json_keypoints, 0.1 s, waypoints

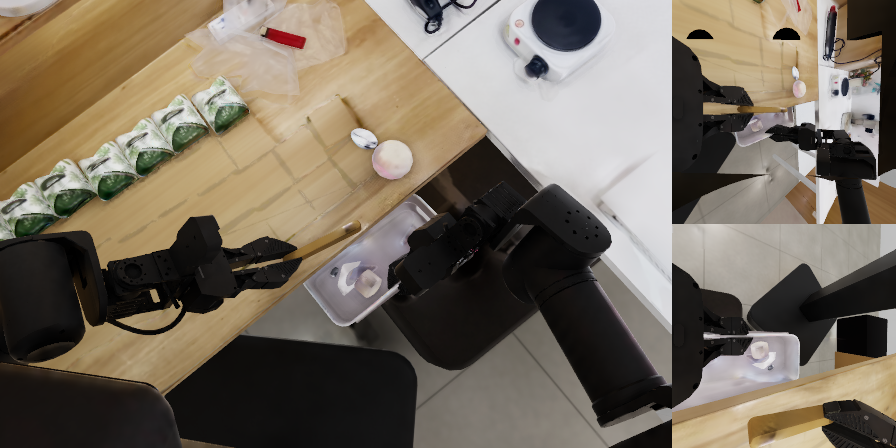R 268 -212 -60, -34 37 -87, 70 71 3, 3. L 275 -43 53, 34 -62 -71, -83 -55 8, 14. Camera 173 -184 855, 20 9 -98, 12 -99 -7
{"right": {"points": [308.7, -256.2, 44.0, 260.4, -220.4, -60.5, 276.4, -204.1, -59.8]}, "left": {"points": [233.6, 31.5, 137.9, 260.7, -52.3, 54.5, 289.0, -33.5, 51.9]}}

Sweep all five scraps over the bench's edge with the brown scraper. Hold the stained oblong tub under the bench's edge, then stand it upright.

{"right": {"points": [330.5, -276.6, 44.2, 283.4, -239.7, -60.2, 297.5, -225.5, -59.7]}, "left": {"points": [308.7, 38.3, 146.7, 342.3, -41.3, 62.9, 358.9, -30.3, 61.4]}}
